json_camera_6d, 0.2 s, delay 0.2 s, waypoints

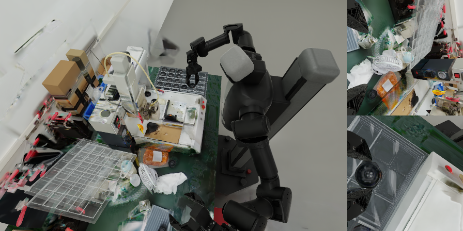R 155 -249 1458, 9 75 65, -93 29 -21, 52. L 11 375 754, -62 -10 78, 65 -63 43, 92. Camera 1201, 0 -56 -83
{"right": {"position": [0.155, -0.249, 1.458], "rotation": [0.347, 0.589, -0.730, -0.933, 0.293, -0.207], "gripper": 0.052}, "left": {"position": [0.011, 0.375, 0.754], "rotation": [-0.443, -0.771, -0.457, 0.647, -0.628, 0.432], "gripper": 0.092}}

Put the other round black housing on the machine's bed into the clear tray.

{"right": {"position": [0.159, -0.249, 1.464], "rotation": [0.347, 0.589, -0.730, -0.933, 0.294, -0.207], "gripper": 0.040}, "left": {"position": [0.011, 0.375, 0.754], "rotation": [-0.443, -0.771, -0.457, 0.647, -0.628, 0.432], "gripper": 0.092}}
